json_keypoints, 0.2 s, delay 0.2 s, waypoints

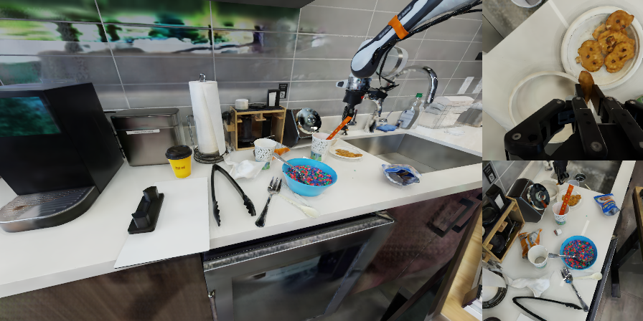R 577 -167 119, 1 1 -100, -55 83 0, 18. Camera 186 667 370, 74 -47 -49, -54 -84 0
{"arm": {"points": [575.3, -168.2, 238.5, 587.5, -182.9, 118.5, 566.6, -151.6, 118.5]}}

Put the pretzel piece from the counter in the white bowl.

{"arm": {"points": [658.9, -171.7, 168.5, 670.0, -184.7, 48.3, 645.1, -157.2, 48.7]}}
